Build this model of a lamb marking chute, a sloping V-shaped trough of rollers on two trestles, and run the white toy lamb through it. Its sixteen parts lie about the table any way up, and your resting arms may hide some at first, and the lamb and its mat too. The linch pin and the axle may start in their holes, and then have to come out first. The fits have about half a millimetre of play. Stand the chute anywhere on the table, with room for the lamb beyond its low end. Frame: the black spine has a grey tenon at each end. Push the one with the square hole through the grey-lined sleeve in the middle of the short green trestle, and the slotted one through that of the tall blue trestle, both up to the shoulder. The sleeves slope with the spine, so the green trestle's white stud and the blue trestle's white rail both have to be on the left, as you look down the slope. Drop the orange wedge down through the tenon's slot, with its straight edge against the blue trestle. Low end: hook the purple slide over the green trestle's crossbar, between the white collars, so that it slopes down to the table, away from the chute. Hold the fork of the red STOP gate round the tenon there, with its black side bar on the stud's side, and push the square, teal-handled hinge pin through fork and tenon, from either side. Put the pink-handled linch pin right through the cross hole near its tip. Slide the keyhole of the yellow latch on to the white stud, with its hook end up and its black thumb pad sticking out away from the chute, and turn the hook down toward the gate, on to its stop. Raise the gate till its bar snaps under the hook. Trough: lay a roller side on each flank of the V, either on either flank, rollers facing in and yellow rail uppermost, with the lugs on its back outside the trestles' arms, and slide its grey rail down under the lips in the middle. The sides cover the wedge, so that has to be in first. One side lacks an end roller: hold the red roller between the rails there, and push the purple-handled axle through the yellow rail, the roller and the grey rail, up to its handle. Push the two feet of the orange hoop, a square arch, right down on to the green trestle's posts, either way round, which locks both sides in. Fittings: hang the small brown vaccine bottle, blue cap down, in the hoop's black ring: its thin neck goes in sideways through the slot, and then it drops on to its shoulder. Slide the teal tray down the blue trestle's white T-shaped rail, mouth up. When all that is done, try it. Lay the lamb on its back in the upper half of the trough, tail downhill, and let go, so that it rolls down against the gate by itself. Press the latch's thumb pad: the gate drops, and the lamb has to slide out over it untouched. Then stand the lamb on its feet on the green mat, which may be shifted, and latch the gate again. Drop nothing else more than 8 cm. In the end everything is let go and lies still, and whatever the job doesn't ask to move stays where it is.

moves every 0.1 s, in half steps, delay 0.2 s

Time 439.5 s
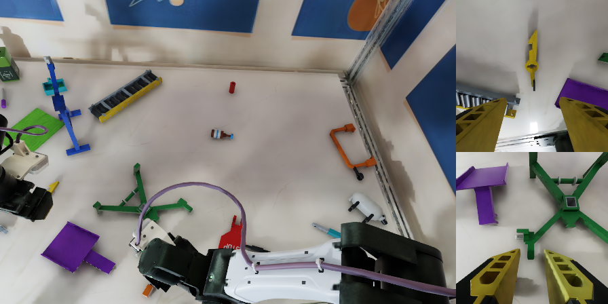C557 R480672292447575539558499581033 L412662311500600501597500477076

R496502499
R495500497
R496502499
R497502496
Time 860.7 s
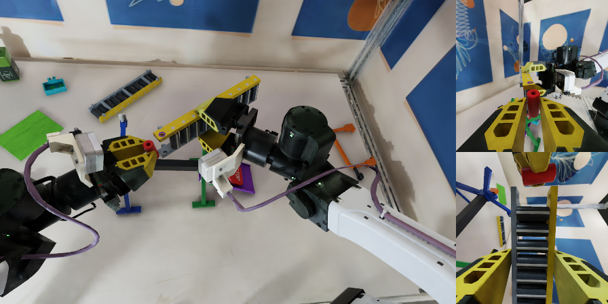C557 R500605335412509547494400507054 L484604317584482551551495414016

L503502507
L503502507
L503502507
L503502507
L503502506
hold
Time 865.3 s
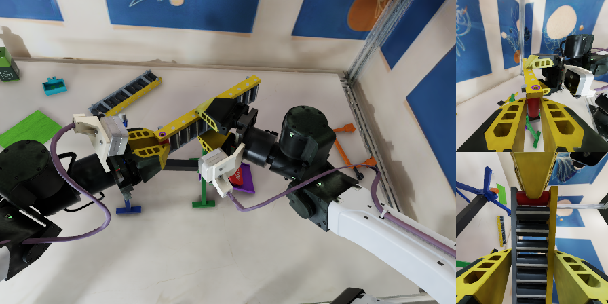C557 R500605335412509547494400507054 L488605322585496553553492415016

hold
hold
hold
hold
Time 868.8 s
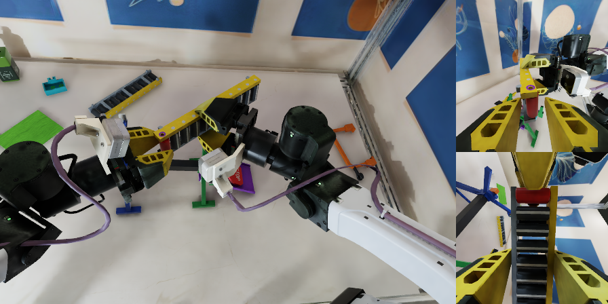C557 R500605335412509547494400507054 L489605320585497552551492415032

L472552461486512513500
L469584457477520529500
L457604457474524544500
L446602464475526552500
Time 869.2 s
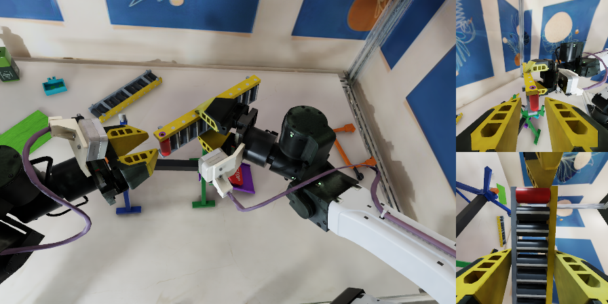C557 R500605335412509547494400507054 L483603317585497552552495415032

L449594467476528556500
L452576471478530555500
L452570471480530553500
L450576471476528554500
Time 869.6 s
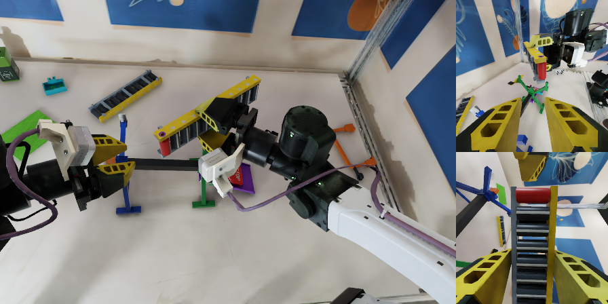C557 R500605335412509547494400507054 L472610317585520549549504413032

L449578469473526552500
L449572469473526552500
L445566470475524550500
L442566473473522552500
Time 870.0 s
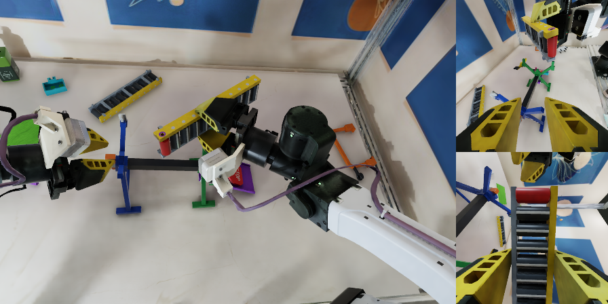C557 R500605335412509547494400507054 L463615320579545543541514410032

L440564473473518552500
L440562475473518550500
L438560475473516550500
L437558478473516550500
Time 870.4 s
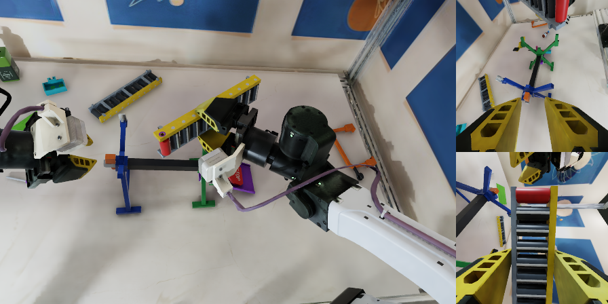C557 R500605335412509547494400507054 L454620323566565537530521407032

L435556478471514550500
L436556476471514550500
L436554476471514550500
L436554474471514550500
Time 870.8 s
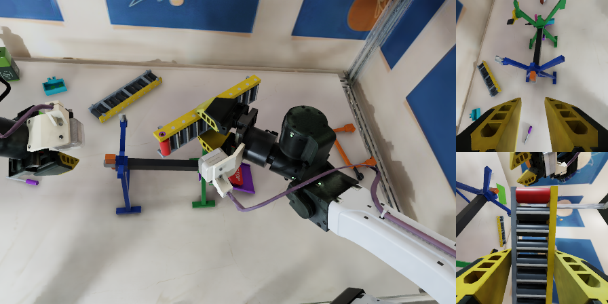C557 R500605335412509547494400507054 L444625327548582532520526405032

L436552476471514550500
L436550476471514550500
L437550478471514550500
L437548478471512550500
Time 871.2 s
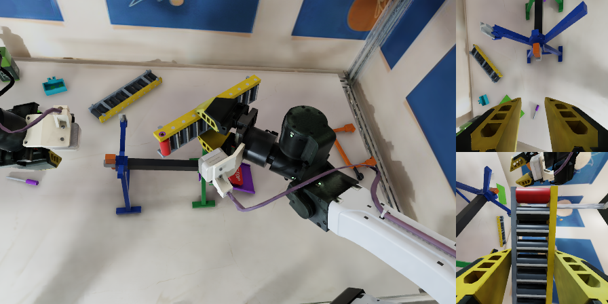C557 R500605335412509547494400507054 L434630329526593528509526404032

L439548477471514552500
L439546479473514552500
L437546482474514554500
L437546488476512554500
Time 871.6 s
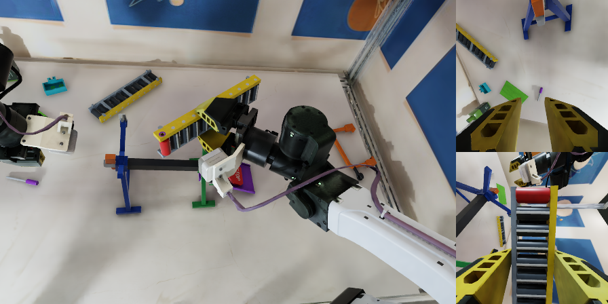C557 R500605335412509547494400507054 L424634332502597523499523403032

L436548494478512553500
L437556500480512555500
L437564502482510554500
L451588489477510547500
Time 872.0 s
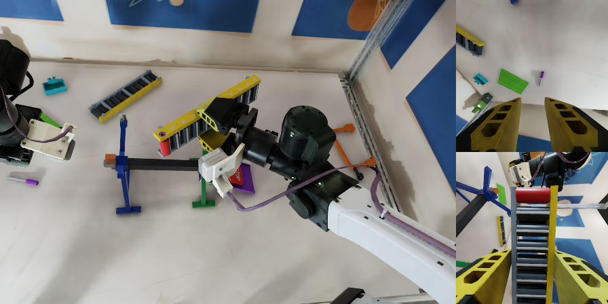C557 R500605335412509547494400507054 L416638334478595521489519402032

L464598482473508538500
L473596477473508530500
L483570477477506519500
L490560471480504512500
